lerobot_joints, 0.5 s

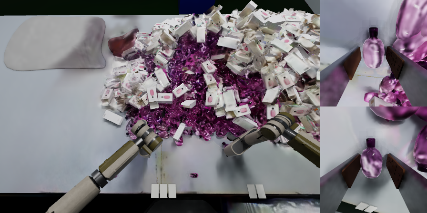R joints -17 78 -45 80 75 1, 596 -210 19, 0 0 -100, 55 -84 0, 48. L joints 18 80 -51 -78 76 -142, 613 214 20, 0 0 -100, 99 16 0, 48. Camera 471 139 773, 43 1 -90, 0 -100 -1
{"right_j1.pos": -17.4, "right_j2.pos": 78.3, "right_j3.pos": -44.7, "right_j4.pos": 80.0, "right_j5.pos": 75.3, "right_j6.pos": 0.9, "right_grip.pos": 57, "left_j1.pos": 18.2, "left_j2.pos": 80.5, "left_j3.pos": -51.1, "left_j4.pos": -77.6, "left_j5.pos": 76.4, "left_j6.pos": -142.3, "left_grip.pos": 58}

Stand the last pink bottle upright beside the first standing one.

{"right_j1.pos": -17.7, "right_j2.pos": 79.0, "right_j3.pos": -44.2, "right_j4.pos": 79.8, "right_j5.pos": 75.0, "right_j6.pos": 0.6, "right_grip.pos": 31, "left_j1.pos": 18.6, "left_j2.pos": 80.6, "left_j3.pos": -50.8, "left_j4.pos": -77.4, "left_j5.pos": 76.1, "left_j6.pos": -141.6, "left_grip.pos": 32}
